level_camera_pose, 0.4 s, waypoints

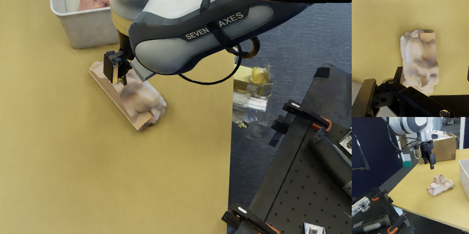R -68 791 458, -1 100 -2, -78 -2 -62, 86. Camera 1006, 0 91 41, 100 0 0
R483698364499600498422498438086

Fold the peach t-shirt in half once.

R484696363500600500422500437086
